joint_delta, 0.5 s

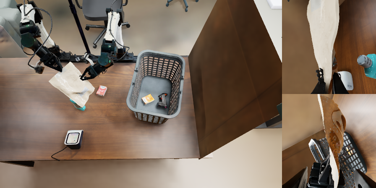R joints 21 81 89 -42 -25 89, 352 -34 372, 54 67 -51, -51 -21 -83, 56. L joints -6 83 69 -18 54 82, 378 76 320, 42 -85 -30, -62 -3 -78, 9. Camera 919 392 1192, -45 1 -89, 0 100 1

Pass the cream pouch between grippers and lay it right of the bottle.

R519515482529528508458 L500500500500500500491
